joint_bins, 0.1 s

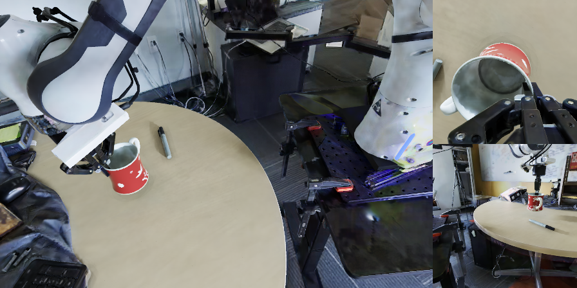R joints 0 43 3 -88 -8 126 50, 685 25 115, -8 -7 -99, 68 72 -10, 5. Camera 420 452 576, 1 -71 -71, -99 9 -10

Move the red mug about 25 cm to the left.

130 131 126 133 132 124 141 0
